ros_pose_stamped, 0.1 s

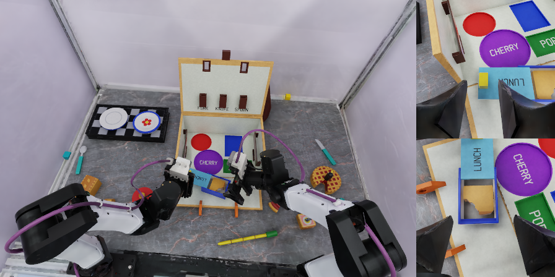R 280 -68 77, 25 83 -50, 96 -28 1, 86. L 294 84 89, 93 -24 -28, -25 -97 -2, 42. Camera -83 -12 884, 55 3 -83, 8 -100 2
right_pose: {position: {x: 0.2802, y: -0.0677, z: 0.0768}, orientation: {x: -0.693, y: -0.521, z: -0.401, w: 0.294}}
right_gripper: {position: 0.0859}
left_pose: {position: {x: 0.2936, y: 0.0844, z: 0.0892}, orientation: {x: 0.793, y: -0.109, z: 0.596, w: 0.068}}
left_gripper: {position: 0.0422}

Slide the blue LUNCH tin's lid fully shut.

right_pose: {position: {x: 0.2738, y: -0.0657, z: 0.0737}, orientation: {x: -0.688, y: -0.528, z: -0.394, w: 0.305}}
right_gripper: {position: 0.0869}
left_pose: {position: {x: 0.2969, y: 0.0841, z: 0.0901}, orientation: {x: 0.787, y: -0.105, z: 0.602, w: 0.081}}
left_gripper: {position: 0.0419}
